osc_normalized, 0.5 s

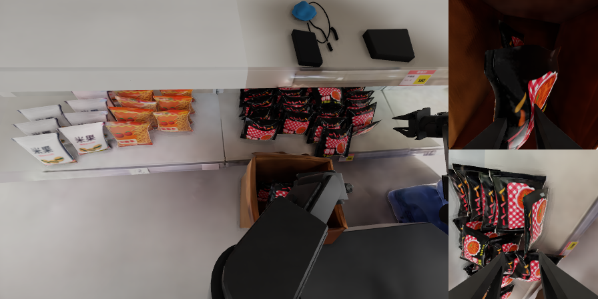R 556 -201 185, 51 15 -85, -81 -26 -53, 39. L 317 275 212, 7 -3 -100, -100 0 -7, 24. Camera 245 573 820, 35 -13 -93, -10 -99 10

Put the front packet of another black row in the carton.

[0.000, 0.000, 0.000, 0.000, 0.000, 0.000, 0.21, -0.047, 0.006, -0.866, 0.008, 0.246, 0.030, 0.59]
